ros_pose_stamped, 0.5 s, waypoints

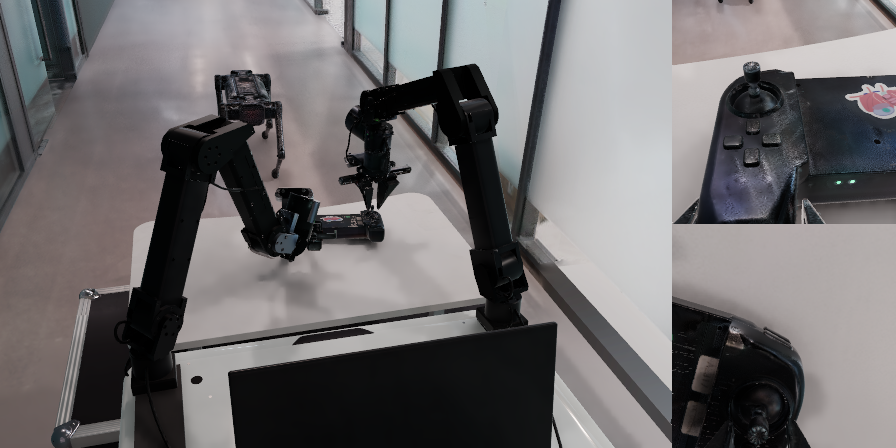R 389 -182 63, 8 1 -100, 15 -99 0, 22. L 358 2 34, 89 -20 -42, -23 -97 -1, 40. Camera -804 206 722, 84 -21 -49, -24 -97 0
right_pose: {position: {x: 0.3892, y: -0.1817, z: 0.0633}, orientation: {x: -0.996, y: -0.074, z: -0.040, w: 0.003}}
right_gripper: {position: 0.0222}
left_pose: {position: {x: 0.3581, y: 0.0022, z: 0.0337}, orientation: {x: 0.836, y: -0.099, z: 0.537, w: 0.056}}
left_gripper: {position: 0.0402}

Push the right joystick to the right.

right_pose: {position: {x: 0.3917, y: -0.1967, z: 0.0613}, orientation: {x: -0.996, y: -0.074, z: -0.045, w: 0.002}}
left_pose: {position: {x: 0.3584, y: 0.0019, z: 0.0336}, orientation: {x: 0.836, y: -0.105, z: 0.535, w: 0.057}}
left_gripper: {position: 0.0284}
